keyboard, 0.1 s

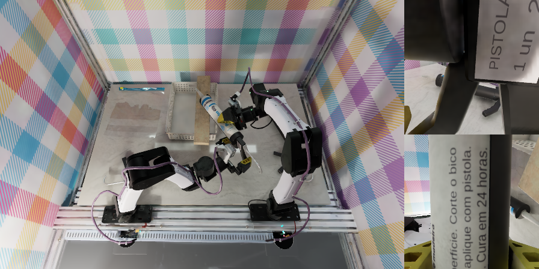R 74 737 490, -93 33 -15, 32 94 14, 49. L 150 805 408, 81 -7 58, 57 -10 -82, 99. Camera 980, -1 86 51, 100 1 0

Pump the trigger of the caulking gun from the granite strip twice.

R> x43
